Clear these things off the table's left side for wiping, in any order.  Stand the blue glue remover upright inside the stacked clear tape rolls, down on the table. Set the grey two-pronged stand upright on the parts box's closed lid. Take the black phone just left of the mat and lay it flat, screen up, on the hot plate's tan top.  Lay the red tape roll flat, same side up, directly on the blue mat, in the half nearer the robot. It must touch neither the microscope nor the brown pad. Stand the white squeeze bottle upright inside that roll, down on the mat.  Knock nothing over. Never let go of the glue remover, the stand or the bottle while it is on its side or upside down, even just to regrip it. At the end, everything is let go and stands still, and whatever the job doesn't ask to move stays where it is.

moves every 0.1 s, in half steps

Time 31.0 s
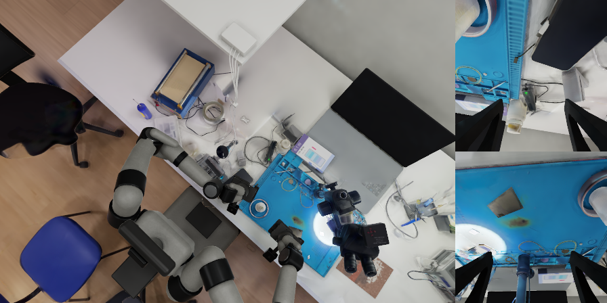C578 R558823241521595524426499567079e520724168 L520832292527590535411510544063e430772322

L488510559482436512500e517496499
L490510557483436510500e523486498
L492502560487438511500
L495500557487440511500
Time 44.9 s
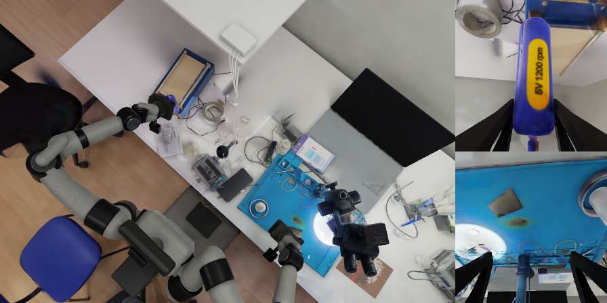C578 R558823241521595524426499567079e520724168 L445797371530574560410500544040e369721293

L632520489500510500500
L629534499500508500500e568524585
L612560515499506502500e573540589
L595584522499506502500
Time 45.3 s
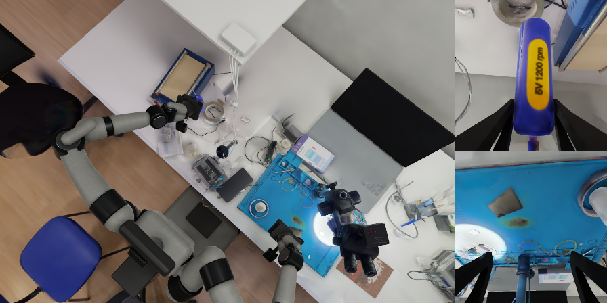C578 R558823241521595524426499567079e520724168 L470803373534573559413501549040e383726309

L570590526498504506500
L564570524
L552538523502504499500
L533528515
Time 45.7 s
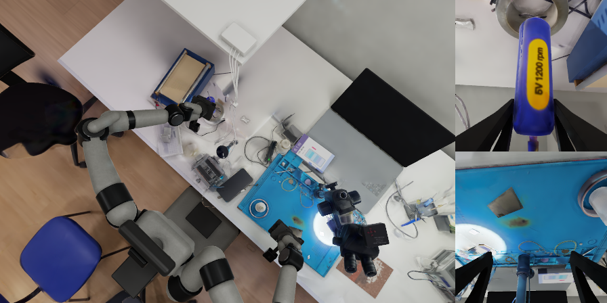C578 R558823241521595524426499567079e520724168 L481817377533575557414500550040e394734318

L514516508
L509500505
L508492502
L506494502
L506494502
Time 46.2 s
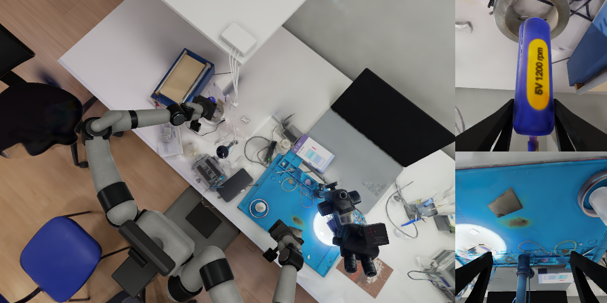C578 R558823241521595524426499567079e520724168 L481819378533575557413500550040e396735319

L506494502
L504496499
L504496499
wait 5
L500524500
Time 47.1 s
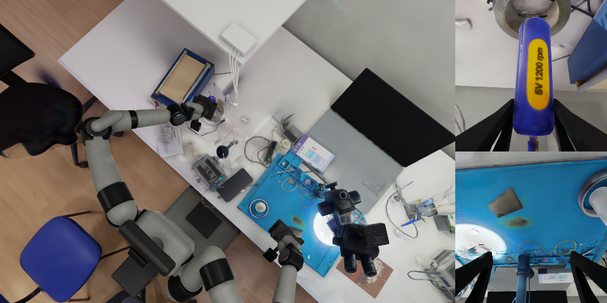C578 R558823241521595524426499567079e520724168 L482818379534574558414500551040e396736320

L500548500
L497572497
L493580496
L495562496
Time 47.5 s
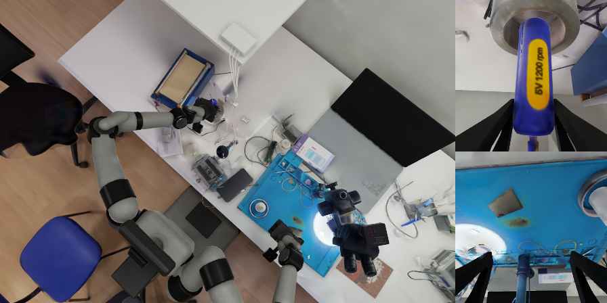C578 R558823241521595524426499567079e520724168 L483829378534574558414500551040e399741322

L497546495
L498528499
L497522503
L496516501
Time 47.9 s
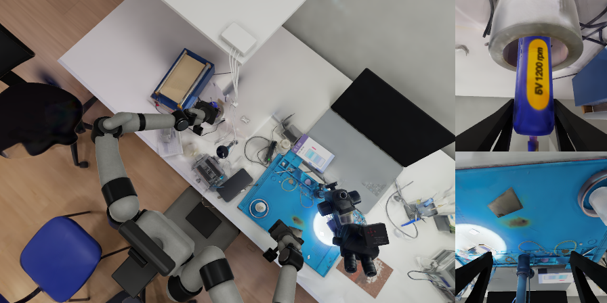C578 R558823241521595524426499567079e520724168 L483834378534574558414500551040e400744323

L496510501
L496504501
L496504501
L496504501
L496506501
L496504501
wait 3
L500504500
L500504500
L498506499
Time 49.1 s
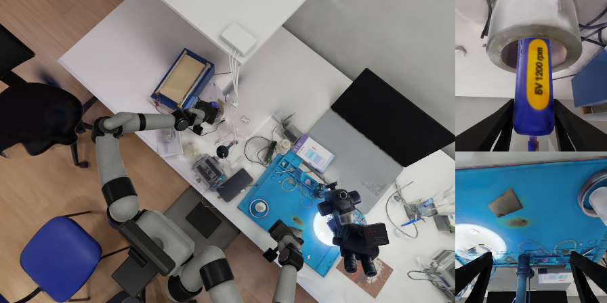C578 R558823241521595524426499567079e520724168 L482834379534574558414500551040e400744323

L500500500
hold
hold
hold
L502500499500500500525
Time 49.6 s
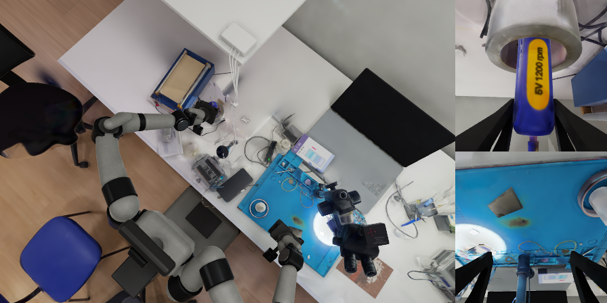C578 R558823241521595524426499567079e520724168 L482834379534574558414500551044e400744323

L501500498500500500525
L500500500500500500516
hold
hold
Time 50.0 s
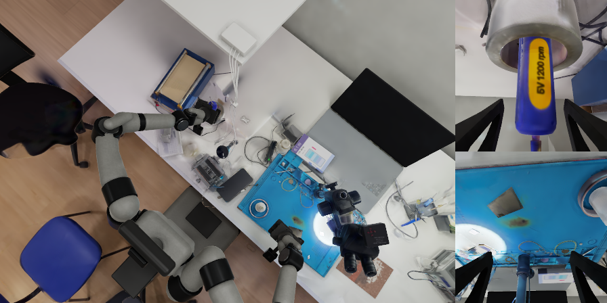C578 R558823241521595524426499567079e520724168 L483834379534574558414500551063e400744323

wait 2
L486498475
L470494450
L453492414499502502500
L444484403499502502500
